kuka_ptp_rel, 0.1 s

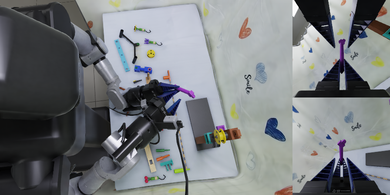R joints 0 -17 24 -139 -21 43 -55, 390 9 301, 79 59 -15, 37 -66 -66, 40. L joints -20 17 -62 -74 -120 79 11, 405 48 267, 80 -15 58, 36 -66 -66, 14. Camera 254 -169 970, 3 27 -96, 99 -12 0

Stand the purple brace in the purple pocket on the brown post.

R: PTP_REL {A1 -1.46, A2 0.82, A3 -0.07, A4 1.18, A5 0.17, A6 0.87, A7 0.40}
R: GRIP(32.5)
L: GRIP(0.0)
